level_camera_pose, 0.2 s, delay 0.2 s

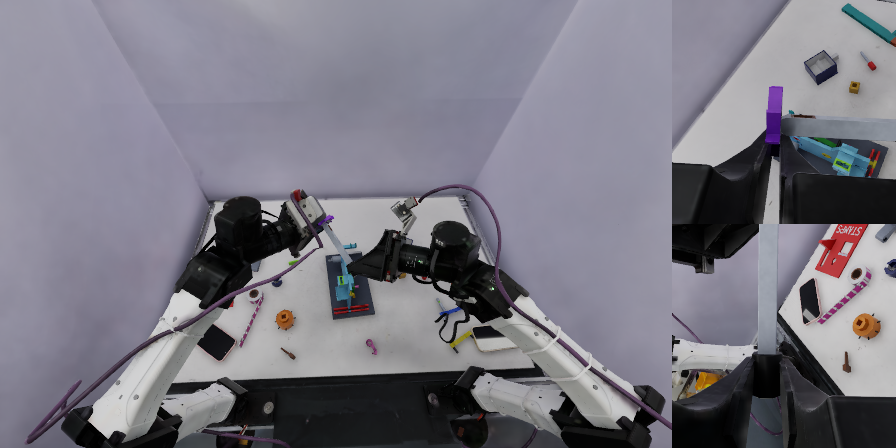R 41 491 273, -91 21 35, 37 78 50, 20. L -39 468 360, 77 23 59, 53 29 -80, 8. Camera 878, 0 79 62, 100 0 0
R510623318409521535537578550020 L490617340577523559553529420008

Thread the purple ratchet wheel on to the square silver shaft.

R510623318409521536538578550007 L489617342577525559552528420000
